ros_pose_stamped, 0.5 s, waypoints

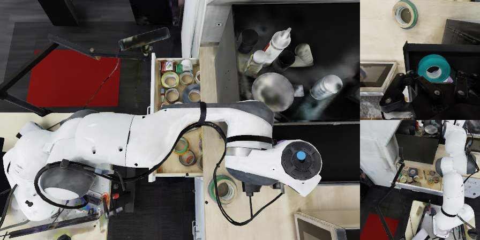R 780 47 375, 24 0 -97, -2 100 0, 72. Camera 481 37 1091, 0 22 -97, 100 -1 0
pose: {position: {x: 0.7797, y: 0.0474, z: 0.3753}, orientation: {x: -0.010, y: 0.993, z: -0.001, w: 0.120}}
gripper: {position: 0.0716}

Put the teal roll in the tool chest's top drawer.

pose: {position: {x: 0.7878, y: 0.0484, z: 0.3498}, orientation: {x: -0.010, y: 0.993, z: -0.001, w: 0.120}}
gripper: {position: 0.0314}
